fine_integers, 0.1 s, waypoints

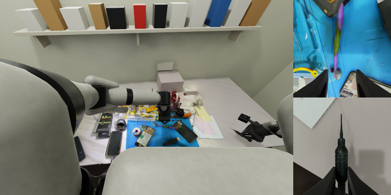R 338 -524 75, 21 16 -97, 64 -77 1, 14. L 417 -53 105, -1 -14 -99, -99 10 -1, 34. Base. Camera 63 59 683, 69 0 -72, 0 -100 0
33782,-52411,7505,-28564,-10398,-3871,1405,41666,-5273,10492,20365,-22561,1523,3373,0,0,0

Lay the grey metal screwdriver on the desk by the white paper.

34226,-52957,5818,-28698,-9977,-3886,0,42632,-6216,9468,20197,-22858,1509,3424,-6,6,-1
